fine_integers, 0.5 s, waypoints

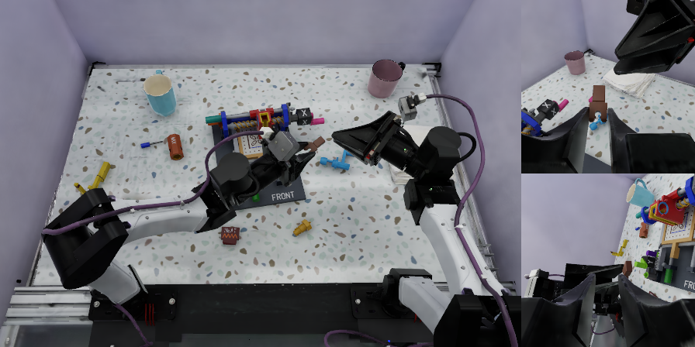R 287 -157 282, 65 76 -4, 26 -27 -93, 30. L 277 -93 244, 58 -81 8, -81 -58 -4, 21. Camera -168 10 949, 48 0 -88, -1 -100 0
28668,-15716,28223,-16495,2785,-8397,2969,27716,-9327,24376,15642,-8415,17293,2134

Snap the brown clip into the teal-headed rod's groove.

28642,-15764,28161,-16479,2819,-8332,2864,27885,-8835,27073,14909,-7824,18036,0
